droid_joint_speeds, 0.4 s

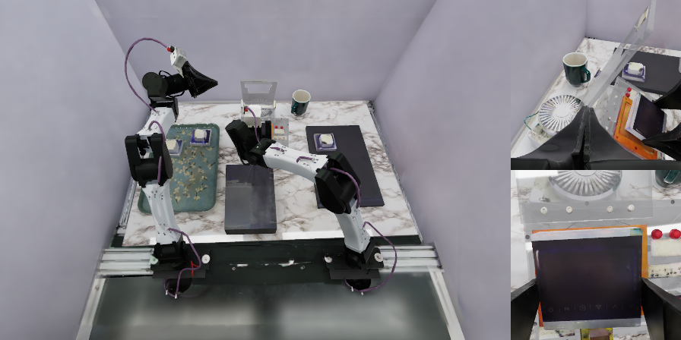R joints 50 124 99 -10 54 23, 450 38 155, 93 -16 -34, -13 -99 10, 87. L joints 5 130 110 62 76 -42, 543 184 323, 27 -95 13, -96 -27 3, 0. Camera -111 45 851, 49 -1 -87, -1 -100 0

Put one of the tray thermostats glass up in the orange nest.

[0.00, 0.02, -0.02, 0.05, 0.00, 0.00, 0.23, 0.00, 0.00, 0.00, 0.00, 0.00, 0.00, 1.00]
